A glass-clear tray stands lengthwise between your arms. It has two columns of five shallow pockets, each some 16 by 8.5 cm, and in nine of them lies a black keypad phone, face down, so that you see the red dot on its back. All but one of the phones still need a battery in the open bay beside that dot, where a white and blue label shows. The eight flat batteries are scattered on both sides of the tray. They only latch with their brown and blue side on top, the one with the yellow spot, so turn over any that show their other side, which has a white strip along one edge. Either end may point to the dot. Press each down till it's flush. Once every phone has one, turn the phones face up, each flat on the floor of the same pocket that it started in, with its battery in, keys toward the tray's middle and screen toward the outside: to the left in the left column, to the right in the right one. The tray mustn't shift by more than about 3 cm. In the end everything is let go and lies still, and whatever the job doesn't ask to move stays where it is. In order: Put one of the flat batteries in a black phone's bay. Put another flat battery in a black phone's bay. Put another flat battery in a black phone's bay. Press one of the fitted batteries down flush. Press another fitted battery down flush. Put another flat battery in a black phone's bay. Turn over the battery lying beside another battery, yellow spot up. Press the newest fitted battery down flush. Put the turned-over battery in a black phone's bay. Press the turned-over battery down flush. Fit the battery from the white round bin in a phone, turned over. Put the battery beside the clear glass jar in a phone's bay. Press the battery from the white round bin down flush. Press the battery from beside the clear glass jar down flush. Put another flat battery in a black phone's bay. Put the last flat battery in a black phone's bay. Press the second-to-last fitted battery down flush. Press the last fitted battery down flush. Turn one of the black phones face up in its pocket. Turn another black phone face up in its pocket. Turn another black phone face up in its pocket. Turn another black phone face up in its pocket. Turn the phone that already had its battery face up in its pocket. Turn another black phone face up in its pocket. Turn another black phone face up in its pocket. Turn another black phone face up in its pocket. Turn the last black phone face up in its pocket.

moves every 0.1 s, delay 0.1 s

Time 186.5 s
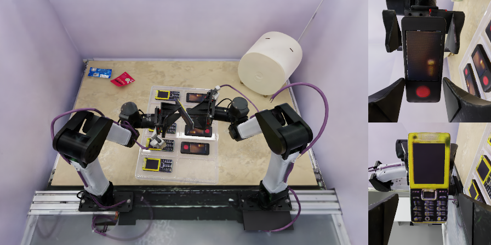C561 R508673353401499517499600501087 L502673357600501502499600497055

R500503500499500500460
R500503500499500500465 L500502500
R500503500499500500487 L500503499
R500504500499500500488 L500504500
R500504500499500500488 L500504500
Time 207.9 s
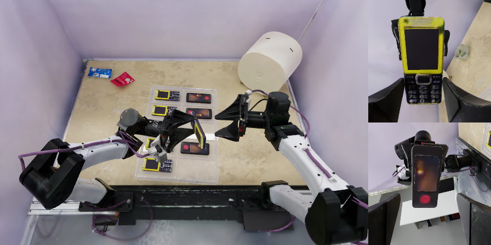C561 R530650335403517516514598483082 L514651329598495481498594465055

R501529537531481486483 L503545529473480532490
R501533537532480485484 L504552531470478537490
R501538543536477483488 L502560530467477540490
R501544547539475480500 L499567529465476542490
R500550552542473477500 L497574528463476543490
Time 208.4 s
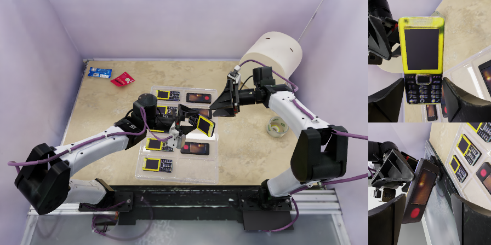C561 R529660356405531504531591527066 L518663342595530503480572434055

R501554554544471475500 L494573525462476543490
R503556555544470473500 L492568523462475542490
R504556558544470473500 L491563520463475541490
R506557559544470472500 L490559515465477537490
R507558561544470472500 L488556509467479534490
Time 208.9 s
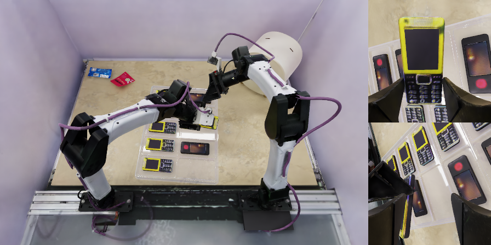C561 R526679385420560499532545583066 L521689357563577506481522404055

R508557557540472473500 L486547500473484526490
R509555554537474475500 L486537494479488520490
R510547539528480479500 L487524489486494512490
R510539529521485484500 L491513490491497506490
R509528518514491490500 L496506492495500501490
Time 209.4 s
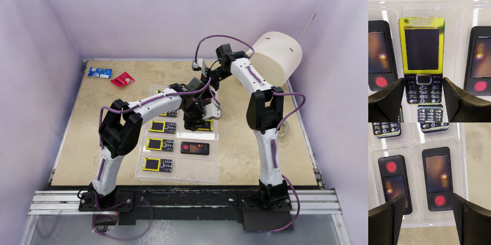C561 R526696401435576505515506599066 L518702358545589497492501400055

R506520513509494494500 L499503493497501499490
R505516507505497496500 L499503494497501499490
R504516502502498497500 L499503494497501499490
R504516499500499497500 L499503494497501499490
R504513498499499497500 L499503494497501499490
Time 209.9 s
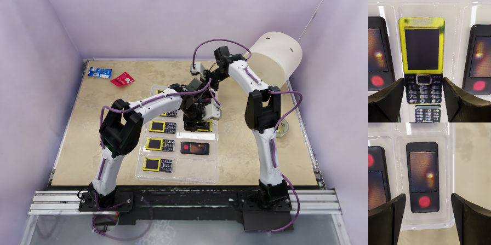C561 R527700404437577509511497599066 L518703358544590497493501400055

R503510498 L499503494497502499490
R503509498 L499503494497502499490
R503509498 L499502494497502499490
R503508497 L500502494497502499490
R502507497 L501501495
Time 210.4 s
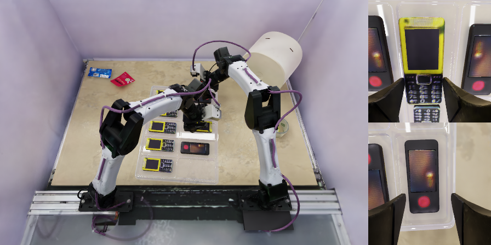C561 R527701404438578509510496599066 L518703357544589496493499400055

R502504497 L501500497
R501502497 L500500498
R501501497
R501501497
R501501497
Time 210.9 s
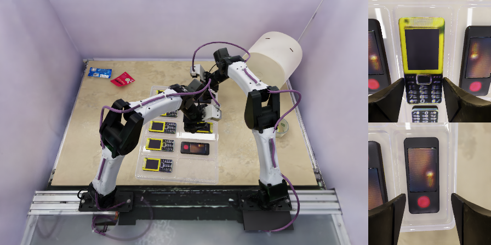C561 R527702404439579509510496599066 L518703356546589494492498400055

R500501498
hold
hold
hold
hold
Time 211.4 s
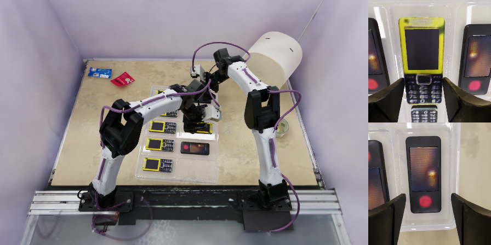C561 R528703404439579508510498599066 L518703355545589493491497400055

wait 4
R497499500500499501500 L502502501
R495500500500498501500 L503506501
R496505499499498500500 L503510501501499501490
R496508499499498500500 L503513502
R497504500 L503514503
R498499502 L502515502
R499496503 L501515501
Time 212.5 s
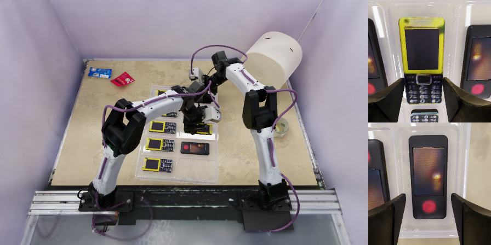C561 R527707402440580505509501600066 L518707356544589493491497400055

R499495503 L501514501
R499495503 L501510501
R499494503 L501507502
R499500502500499501500 L501505501
R500506501 L501504501
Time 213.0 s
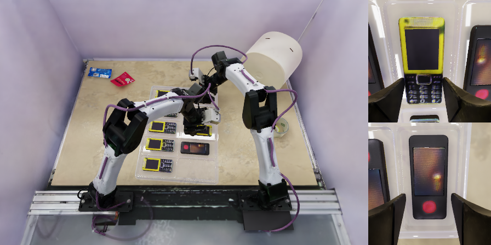C561 R527706403440580505508500600066 L518709356544589493491497400055

R500509500498500500500 L501504501
R500511497 L500504500
R501509498 L500503500
R500505499 L500502500
R500502499
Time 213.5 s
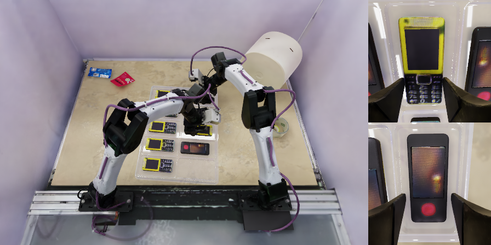C561 R527708403440580504508501600066 L519710356545589494491498400055

R500502499 L498501500
R500502499 L498501499
R500502499 L497501499
R500502499 L497501499
R500502499 L498501499
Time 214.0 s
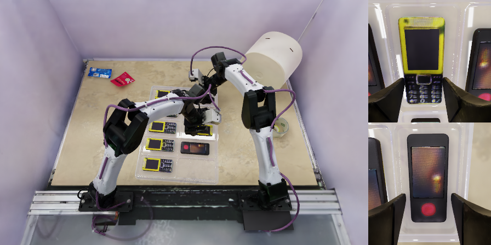C561 R527708403440580504508501600066 L519710356545589495492498400055

R500502499 L498500500
R500502499 L498500500
L498500499
L498500500
L498500500
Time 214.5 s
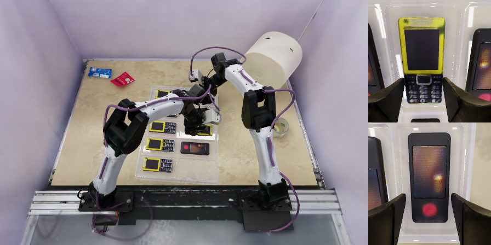C561 R527709402440580503508502600066 L519710356545589495492498400055

L498500500
L498500500
L498500500
L498500499
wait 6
L499501499500500500514
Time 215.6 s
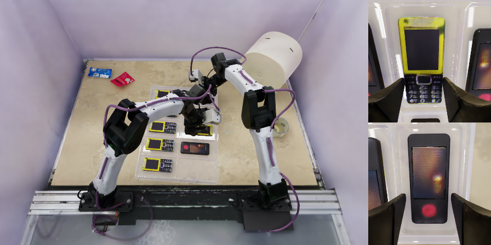C561 R526709402440580503508502600066 L519710356545589495492498400055

L499502500500500500511
L499494500500501500509
L503483502
L504468501
L505454502501502497500
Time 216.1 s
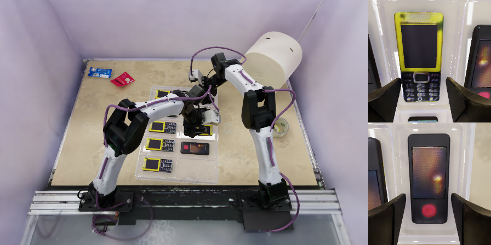C561 R526709402440580503508502600066 L516711354540591493493495400065

R500500500499500500476 L506441504501499493500
R500501500499500500476 L505433504500497488500
R500492500499500500483 L498429500496491480500
R500484500499500500488 L492427498491485472500
R500470499499500500488 L484425496486478464500
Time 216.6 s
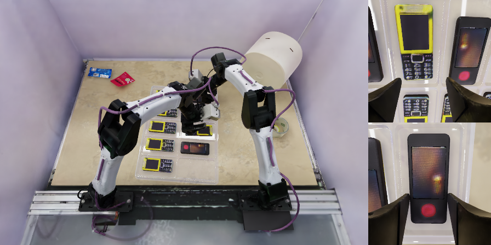C561 R526708402440580502508503600055 L511693353548587492505488401065

R500456499500500500488 L480426493482474459500
R499450498502499501490 L484426492481473454522
R499451495503499501490 L488423492481473452522
R498464487504497502490 L490421493482473450516
R497468483508495503490 L489419494484473450500
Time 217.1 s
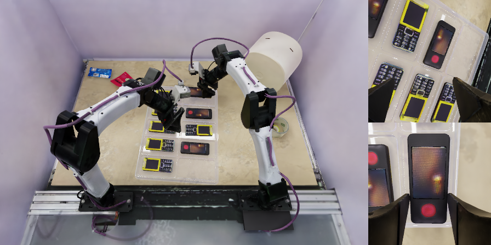C561 R527700401440580501508504600055 L496675348580559502537453420086

R491457478520491508490 L487420496486475452500
R483443480532487513490 L486420497488477454500
R472428480546481518490 L484421499490479456500
R464420484556478522490 L482424497491480458500
R461421482560475524490 L482429495492482462500
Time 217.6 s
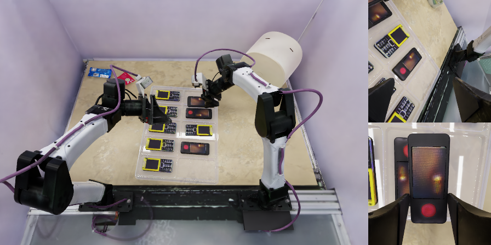C561 R526692385433574509496485599055 L487660345593526527537421451086

R461424481561475524490 L482431493494483465500
R462425481562475525490 L489441492499488472500
R463424479563475525490 L495452492502491479500
R463422474563475525490 L503466494505495486500
R464419471564475525490 L507476496507497492500
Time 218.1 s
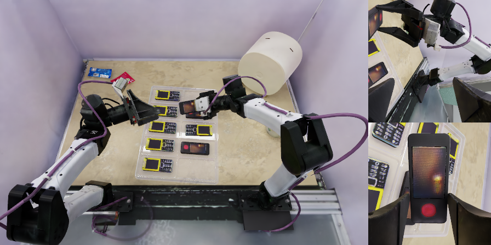C561 R516679369414546522482433572055 L483646343590504544518406470086

R465418467564475525490 L507483497509499496500
R468418464564475526490 L507484497511500498500
R470419460564476526490 L504484498512500498500
R473420456564476526490 L502484498512501498500
R476425456560479525490 L502484498512501499500
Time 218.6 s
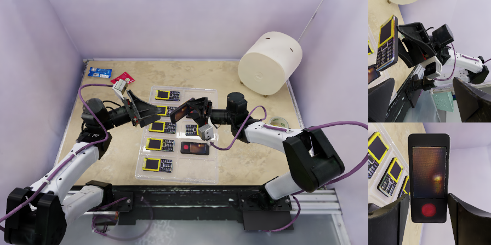C561 R505664354401512510489402516055 L484646342589503546516405473086

R479433457556481524490 L502484498512501499500
R486449467544487519490 L501484498512501499500
R492459475535491516490 L501485498512502499500
R498467485525496512490 L501487499510501499500
R500474492517500509490 L501491499508501500500
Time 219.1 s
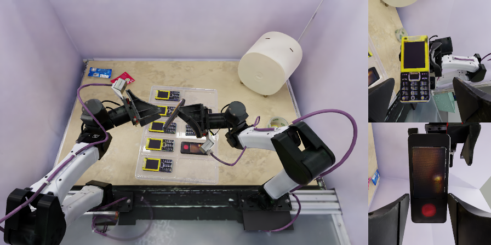C561 R499651342401494489509404472055 L484644342589499546515407468086

R500481497511502506490 L501495499505501500500
R500484499508503505490 L501497499503501500500
R500486500507503504490
R500486501506503504490
R500488501505503504490
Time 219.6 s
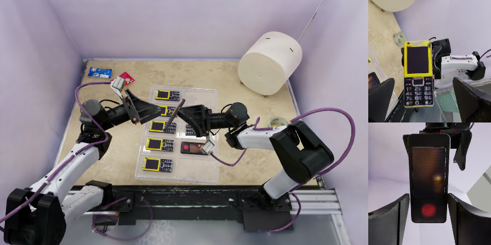C561 R499649340401492487512407466055 L485642342589496545515408463086

R501489502504503503490
R501491503503503503490
R501494504501503502490
R501495503
R501497502
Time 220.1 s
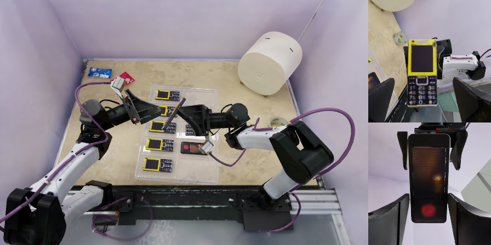C561 R499647341401489489514408462055 L485642342589496545515408463086

hold
hold
hold
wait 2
L503503498500499500500
L507505496502499500500
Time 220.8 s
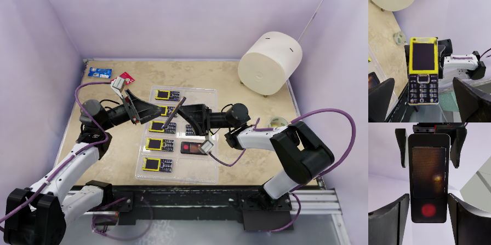C561 R499647341401489490514408462055 L485642342589496545514408463086

L512507494
L513509493502497500500
L511507495503496500500
L509505497503495499500
L506502500504494499500
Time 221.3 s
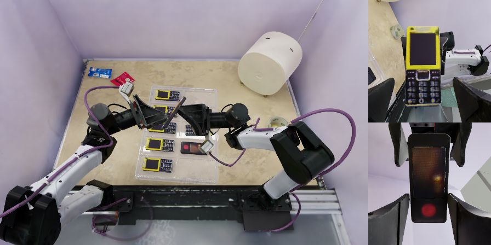C561 R499647341401489490514408463055 L491645337591497541514408463086

L504501501503494499500
L501500503503495499500
L498498503503495499500
L497499503503496499500
L497499503503497499500
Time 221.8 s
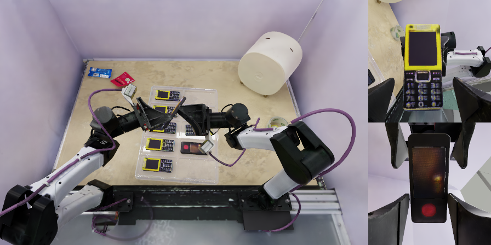C561 R499647341401489490514408463055 L493646337590497543515408463086

L498499502503497499500
L498499502503497499500
L498500502502497500500
L499499501
L499498500
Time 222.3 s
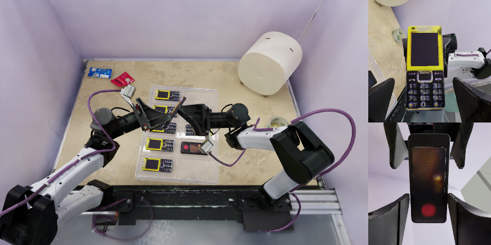C561 R499647341401489490514408463055 L492646337589496546515409462086

hold
hold
hold
hold
R500501499 L500502500499501500460
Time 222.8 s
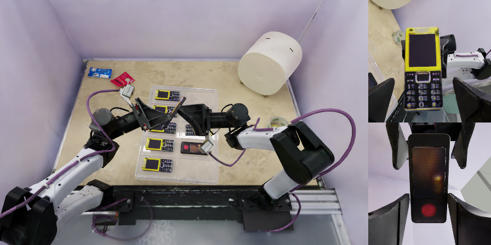C561 R499647341401489490514408463055 L492645337589495546515409461086

R499502499 L500503500499501500460
R499503499 L500504500499501500466
R500504500 L500503500499501500487
R500505500 L500504500499501500487
R500505500 L500505500499500500487
